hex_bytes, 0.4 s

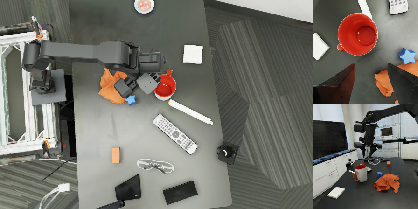R -36 930 258, 28 96 1, -74 22 -64, 41. Camera 1125, 0 98 18, 100 0 0

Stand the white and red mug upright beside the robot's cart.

8D9837A0B6276CBBB983A
